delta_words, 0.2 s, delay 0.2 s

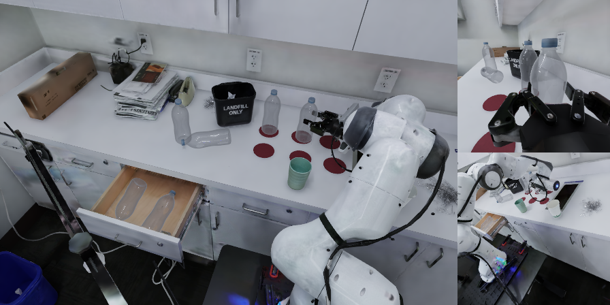R 340 766 992, -77 5 63, 63 -1 77, 69. Camera 893, 0 70 71, 100 0 0

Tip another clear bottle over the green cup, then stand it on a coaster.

R left 2 down 3 away 7 tipnear 1 tipleft 1 close 40
